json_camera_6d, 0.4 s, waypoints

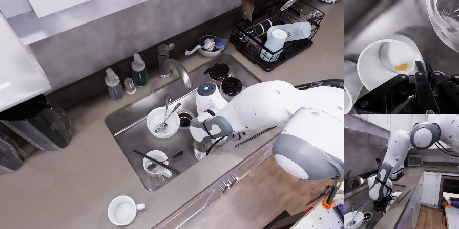R 180 89 1091, 17 53 83, -98 7 16, 6. Camera 841, 0 -53 -85
{"arm": {"position": [0.180, 0.089, 1.091], "rotation": [-0.027, 0.847, -0.531, -0.984, 0.070, 0.161], "gripper": 0.006}}

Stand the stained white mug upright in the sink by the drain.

{"arm": {"position": [0.181, 0.077, 1.068], "rotation": [-0.027, 0.844, -0.535, -0.983, 0.074, 0.166], "gripper": 0.000}}
